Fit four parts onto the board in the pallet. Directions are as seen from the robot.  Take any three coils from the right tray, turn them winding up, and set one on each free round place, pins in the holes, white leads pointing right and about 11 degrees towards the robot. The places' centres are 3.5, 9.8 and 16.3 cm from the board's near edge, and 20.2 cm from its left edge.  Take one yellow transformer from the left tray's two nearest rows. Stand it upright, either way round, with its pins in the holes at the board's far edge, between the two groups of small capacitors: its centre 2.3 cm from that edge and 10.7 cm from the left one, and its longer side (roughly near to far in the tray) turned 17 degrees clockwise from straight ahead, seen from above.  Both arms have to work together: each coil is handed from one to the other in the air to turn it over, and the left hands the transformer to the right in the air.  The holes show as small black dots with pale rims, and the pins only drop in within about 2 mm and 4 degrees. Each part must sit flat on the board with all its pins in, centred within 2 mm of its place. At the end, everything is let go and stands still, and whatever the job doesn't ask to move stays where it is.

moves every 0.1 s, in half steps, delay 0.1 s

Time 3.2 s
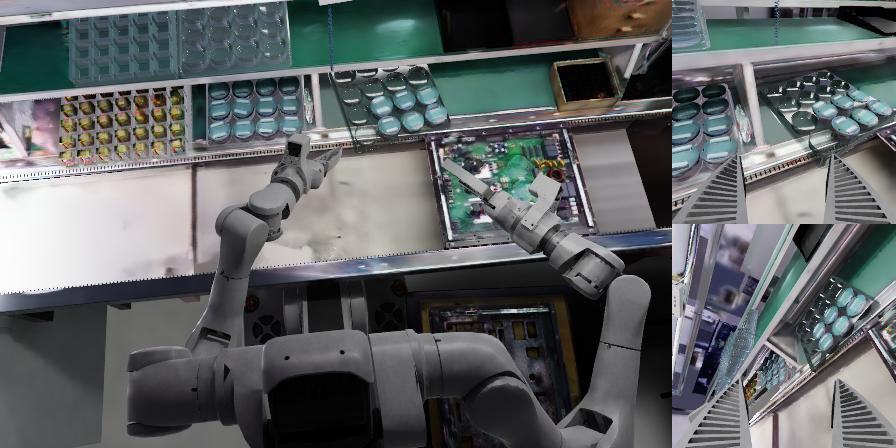C573 R554758357439535571550587500094e591741224 L483787391527561574595494471092e421761264

R512500509491500520500 L566512532496508505500
R509500506494498513500 L543502525498506504500
R506498506494498513495e526480512 L542504526498506504495
R504494507493498519495e530476515 L554512528498508504495e510476555
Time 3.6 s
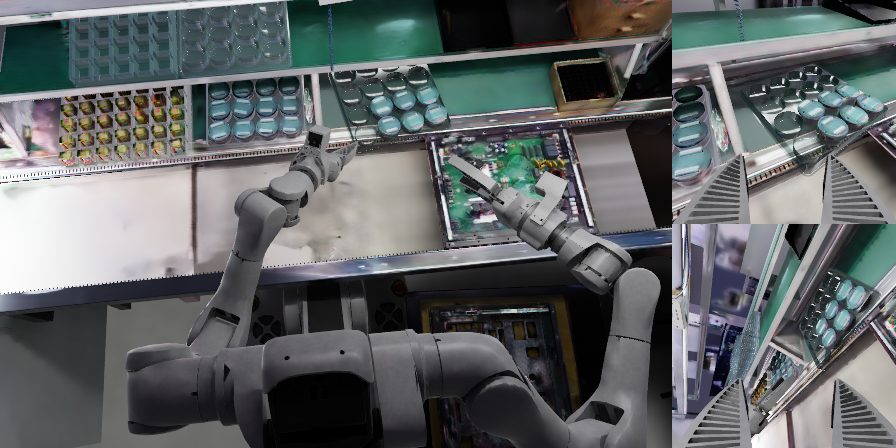C573 R556757358435531569540592496093e595738226 L493790395529564571594496466086e424758273

R511502507491498520500 L566512532498508504500e514470562
R510502505493498511500 L537504527
R506498506494498513500 L542504526498506504496
R507496508491496520500 L557512529496508505496
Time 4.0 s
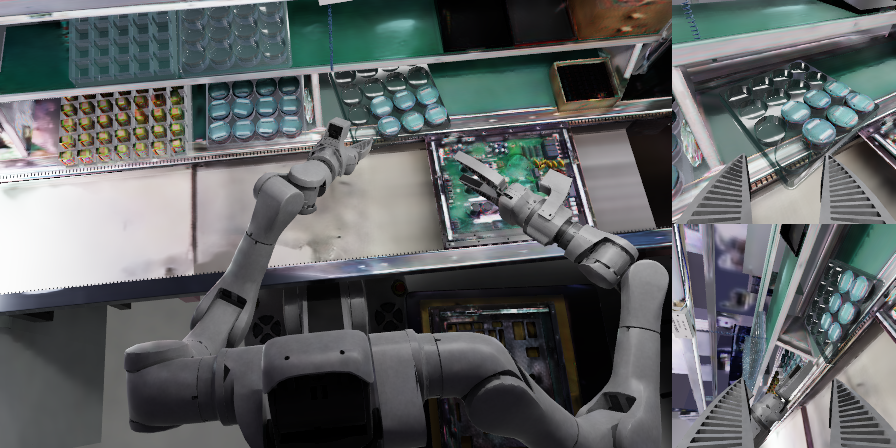C573 R557757360431527567529595491090e600735230 L503793400530567568592498462081e427754282

R507496508492496521500e527474526 L561508531498508504500
R511492510494498520494e529470525 L553506529499506503500
R511500507490498518494 L545506524498506501500e511466545
R511500507490498515500 L538504521498506501500e505466544
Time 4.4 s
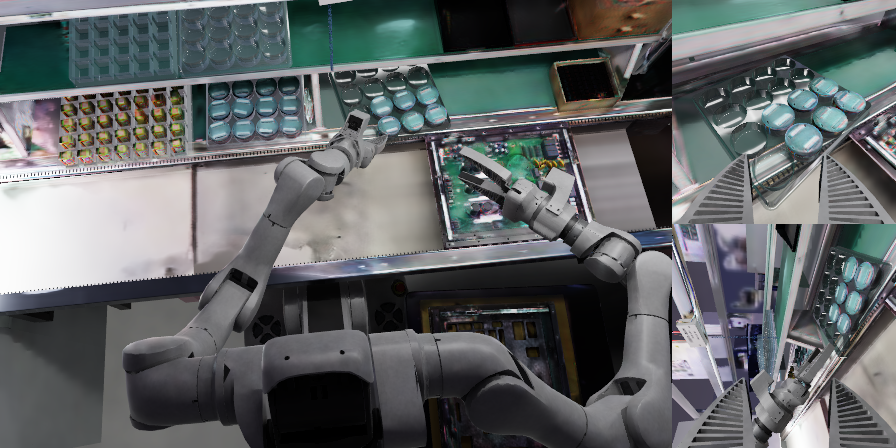C573 R559756361426520564513598485083e604731235 L516797404533570564590499456077e432748291

R505498504496498512500 L517500520
R503494505496498512500 L515502517499502503495
R504494507496498512500e518476517 L521504511498502501495
R506494506496498509500e519472516 L521500511
